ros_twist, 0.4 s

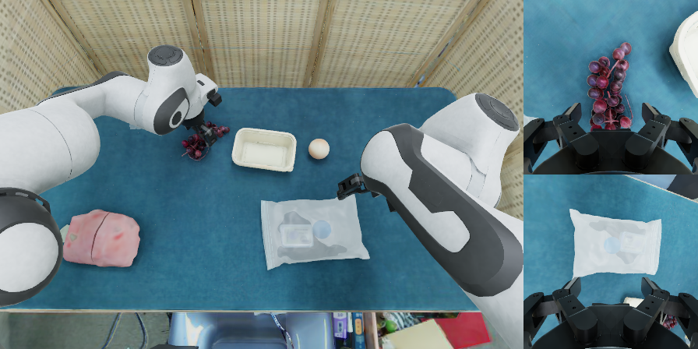R 471 -233 211, -5 27 -96, -21 94 28, 85. L 685 181 59, 0 -3 -100, -63 -78 2, 85. Camera 247 -19 860, 37 1 -93, 5 -100 1

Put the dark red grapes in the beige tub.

right_twist: {linear: {x: -0.001, y: 0.000, z: -0.001}, angular: {x: 0.00, y: 0.01, z: 0.00}}
right_gripper: {position: 0.085}
left_twist: {linear: {x: 0.000, y: 0.000, z: -0.033}, angular: {x: 0.00, y: 0.00, z: 0.00}}
left_gripper: {position: 0.085}
